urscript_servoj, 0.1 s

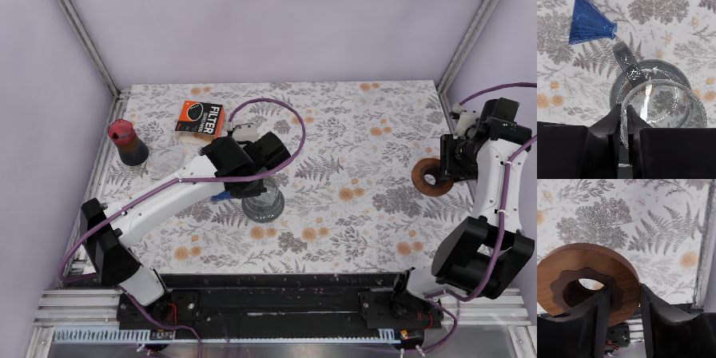R joints -25 83 79 -64 -8 -19, 273 -418 189, 40 -3 -91, -8 -100 0, 31. L joints -55 93 90 -72 -28 -58, 234 74 204, 54 7 -84, 13 -99 0, 6. Camera -181 9 953, 51 2 -86, 0 -100 -2
servoj([-0.4422, 1.4429, 1.3731, -1.1204, -0.1369, -0.3260]) # right
rq_move(163) # right
servoj([-0.9520, 1.6154, 1.5783, -1.2550, -0.4899, -1.0060]) # left
rq_move(236) # left

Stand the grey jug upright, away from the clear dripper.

rq_move(255) # right
servoj([-0.9703, 1.6958, 1.6825, -1.1674, -0.4773, -0.8904]) # left
rq_move(255) # left
